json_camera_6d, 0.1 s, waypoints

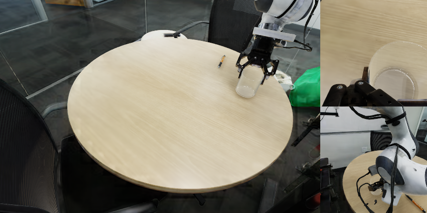R 356 -100 742, -33 94 6, -89 -33 31, 82. Camera 512, 1 -71 -70
{"arm": {"position": [0.356, -0.100, 0.742], "rotation": [-0.309, -0.046, -0.950, -0.892, -0.332, 0.306], "gripper": 0.082}}

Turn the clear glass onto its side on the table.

{"arm": {"position": [0.341, -0.108, 0.713], "rotation": [-0.368, 0.103, -0.924, -0.888, -0.333, 0.317], "gripper": 0.041}}
